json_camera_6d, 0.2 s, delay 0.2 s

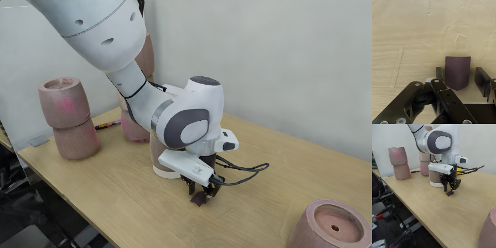R 38 203 693, -2 87 49, -80 -31 51, 47. Camera 556, 0 -85 -52
{"arm": {"position": [0.038, 0.203, 0.693], "rotation": [-0.595, 0.383, -0.706, -0.804, -0.308, 0.510], "gripper": 0.047}}

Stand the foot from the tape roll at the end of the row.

{"arm": {"position": [0.037, 0.145, 0.656], "rotation": [-0.595, 0.402, -0.696, -0.803, -0.309, 0.509], "gripper": 0.046}}
